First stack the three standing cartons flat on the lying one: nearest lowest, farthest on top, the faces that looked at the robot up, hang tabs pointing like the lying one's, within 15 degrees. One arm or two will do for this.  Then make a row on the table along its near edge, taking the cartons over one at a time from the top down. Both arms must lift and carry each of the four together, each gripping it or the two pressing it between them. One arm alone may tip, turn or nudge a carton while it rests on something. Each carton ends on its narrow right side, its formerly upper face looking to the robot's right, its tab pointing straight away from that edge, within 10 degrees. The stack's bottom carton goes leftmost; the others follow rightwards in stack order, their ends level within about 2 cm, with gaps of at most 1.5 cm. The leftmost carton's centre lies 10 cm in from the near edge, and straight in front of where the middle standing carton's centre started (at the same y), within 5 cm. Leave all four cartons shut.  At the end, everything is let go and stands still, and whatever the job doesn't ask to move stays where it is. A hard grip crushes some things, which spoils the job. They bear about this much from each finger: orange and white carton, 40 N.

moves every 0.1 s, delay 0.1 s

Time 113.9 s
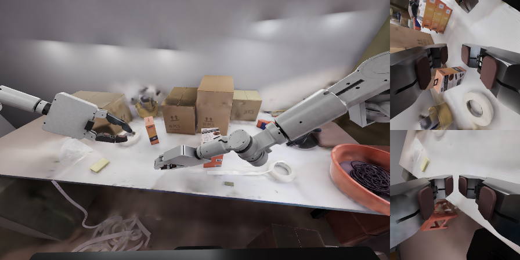C538 R455639350431566529572563528024e603524320 L417605374572565525450573454036e320561271 E500537

R498501499 L499500500
R498502498499501500500 L498500500501500501505
R498501499 L498499500
R498501499 L498499500501501500500
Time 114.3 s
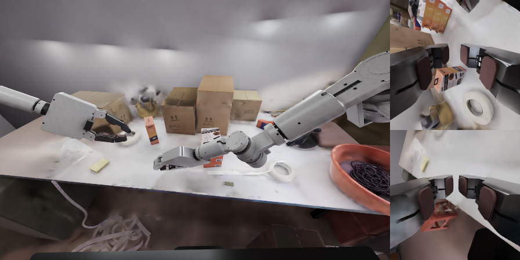C538 R454639350431566529572564527024e601524320 L416605374571565526449573455032e320561271 E500537

R498501499499500501500 L498500500501501500510
R498501499 L498500500
R498502500 L498499500501500500500
R498501499500501500500e495497499 L498499500501500501508
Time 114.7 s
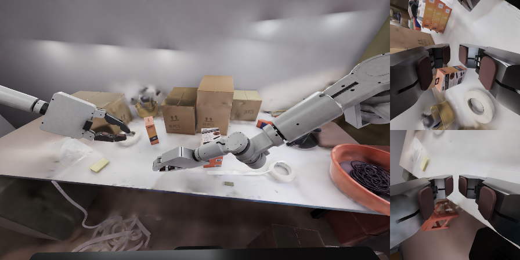C538 R453640349430566529572564526024e601525320 L415605374571565526449574456034e320561271 E500537

R498501499e495496498
hold
L500500500501500500505
hold
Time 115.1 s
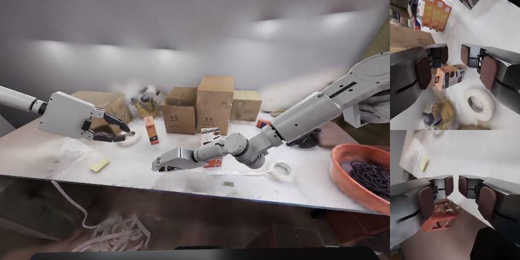C538 R452640349431566529572565525024e600525320 L415604374571565527448574457039e319561270 E500537

hold
hold
L500500500500500500505
hold
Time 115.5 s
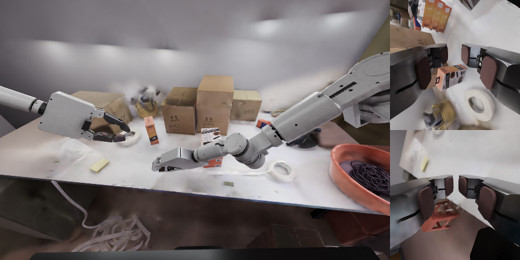C538 R452640349431566529572565525024e600525320 L415604374571565527448574457036e319561270 E500537

hold
L500500500500500500509 B503504496
B505508492
B507513489
